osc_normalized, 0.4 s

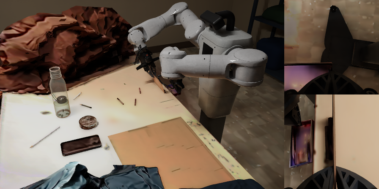R 194 -353 68, -34 39 -85, 94 12 -32, 2. L 67 -254 -8, -30 -10 -95, -18 98 -5, 2. Camera 631 957 789, -23 -82 -52, -96 27 0

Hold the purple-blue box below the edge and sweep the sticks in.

[0.000, 0.000, 0.000, 0.000, 0.000, 0.000, 1.00, 0.040, 0.004, 0.000, 0.002, -0.007, -0.004, 1.00]
